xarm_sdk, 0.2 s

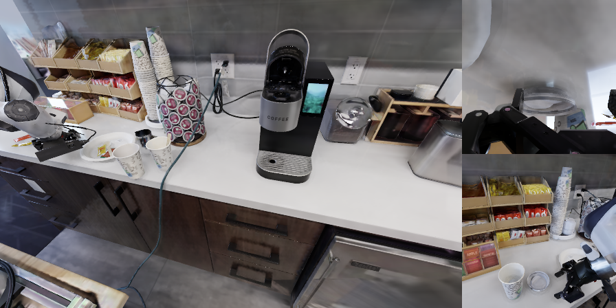R 487 357 28, 38 58 -72, -84 55 0, 88. Camera 57 -590 495, 75 26 -61, 31 -95 -3
arm.set_servo_cartesian([486.6, 357.4, 28.1, -179.8, 43.7, -123.2])
arm.set_gripper_position(845)

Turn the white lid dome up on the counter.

arm.set_servo_cartesian([498.9, 363.3, 25.9, -180.0, 44.6, -123.3])
arm.set_gripper_position(850)
